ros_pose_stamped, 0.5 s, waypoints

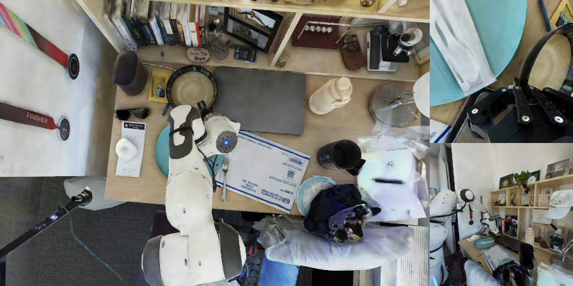R 615 190 44, 36 33 -87, 66 58 49, 8. Camera 392 91 1285, 9 2 -100, 22 -97 0
pose: {position: {x: 0.6146, y: 0.1896, z: 0.0443}, orientation: {x: 0.398, y: 0.882, z: 0.232, w: 0.101}}
gripper: {position: 0.0080}

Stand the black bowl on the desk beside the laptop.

pose: {position: {x: 0.6204, y: 0.1900, z: 0.0458}, orientation: {x: 0.393, y: 0.883, z: 0.235, w: 0.106}}
gripper: {position: 0.0000}
